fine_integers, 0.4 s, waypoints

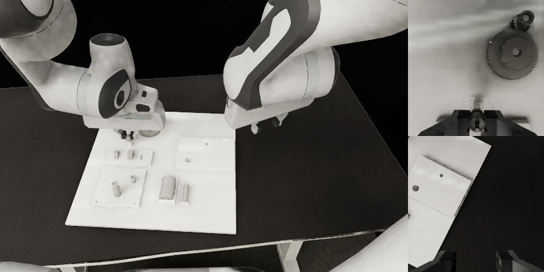R 428 -179 171, 0 0 -100, 34 -94 0, 38. L 535 150 49, -1 0 -100, -12 -99 0, 13. Camera -122 3 726, 69 -5 -73, -7 -100 0
42805,-17873,17108,-30921,-5423,4,3805,53492,15039,4922,-31334,1960,91,1261

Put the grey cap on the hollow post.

42865,-17845,17136,-30960,-5274,-37,4040,53680,15048,4278,-31360,2216,37,0
